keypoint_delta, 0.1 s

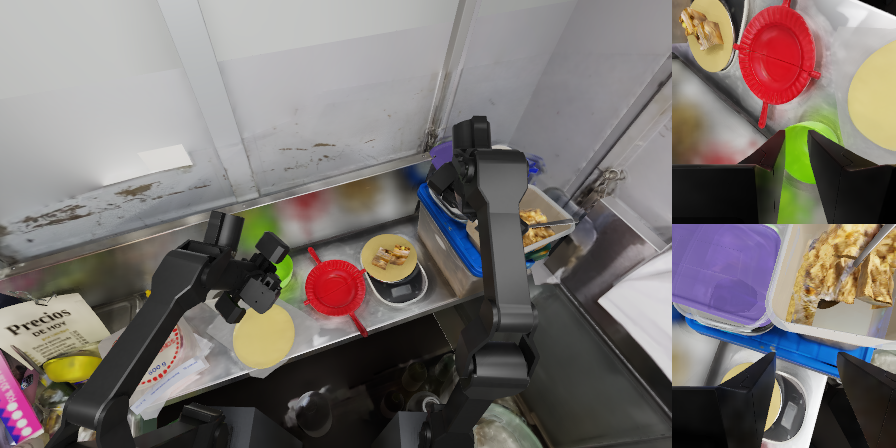R 267 505 415, 38 84 39, 59 11 -80, 42. L -154 617 334, 38 85 37, -59 53 -61, 15. Camera 814, -2 79 62, 100 3 0

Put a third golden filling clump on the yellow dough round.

R557500513524495493508494493 L500500500497502497503498503
